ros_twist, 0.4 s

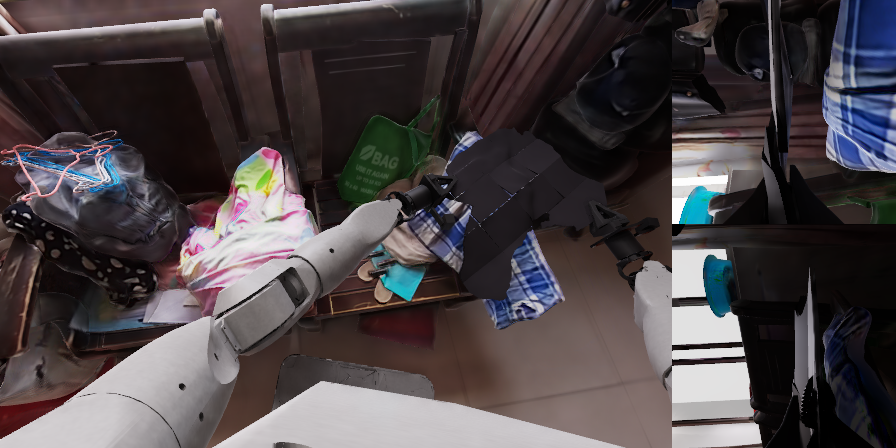R 635 -525 327, 90 43 -5, -5 -2 -100, 8. L 656 -168 325, 61 -79 -6, -3 5 -100, 10. Base. Head 8 66. Camera 151 70 1084, 40 6 -91, 15 -99 0

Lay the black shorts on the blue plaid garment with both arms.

right_twist: {linear: {x: 0.002, y: 0.009, z: -0.105}, angular: {x: 0.00, y: -0.01, z: -0.01}}
right_gripper: {position: 0.000}
left_twist: {linear: {x: 0.004, y: 0.009, z: -0.105}, angular: {x: -0.02, y: -0.01, z: 0.00}}
left_gripper: {position: 0.000}
cmd_vel: {linear: {x: 0.000, y: 0.000}, angular: {z: 0.000}}
head: {pan: 0.00, tilt: 0.00}
